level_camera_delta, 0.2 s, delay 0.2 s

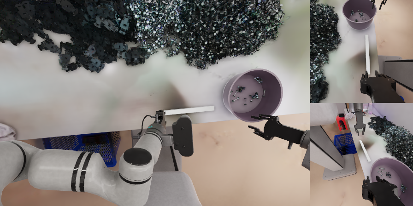R 380 523 -167, -51 86 9, 17 0 98, 35. L 35 534 -153, 21 98 2, 10 0 -100, 34. Camera 628, 1 99 -17, 100 -1 0

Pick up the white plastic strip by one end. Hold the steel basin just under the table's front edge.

R509478497499500500501 L500500500500500500501
